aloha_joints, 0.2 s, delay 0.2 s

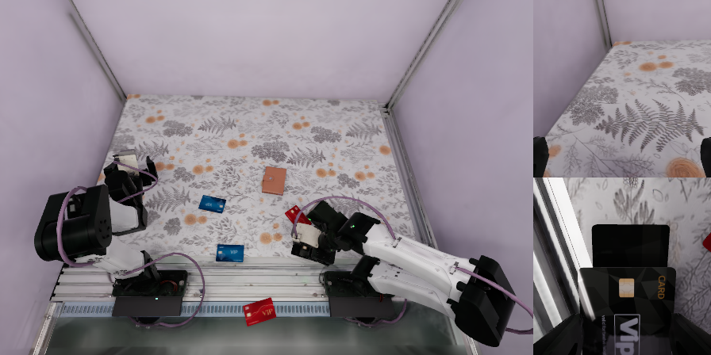R joints 48 56 26 -48 -6 -26, 98 -172 45, 6 22 -97, 96 -28 -1, 53. L joints 14 91 13 65 -3 7, 356 409 114, 93 31 -22, 28 -95 -13, 93. Camera -110 4 850, 49 -4 -87, 0 -100 4
[0.253, 1.591, 0.232, 1.137, -0.058, 0.128, 1.00, 0.833, 0.971, 0.455, -0.846, -0.111, -0.454, 0.56]

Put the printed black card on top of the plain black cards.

[0.253, 1.591, 0.232, 1.137, -0.058, 0.128, 1.00, 0.876, 1.076, 0.428, -0.694, -0.098, -0.405, 0.52]
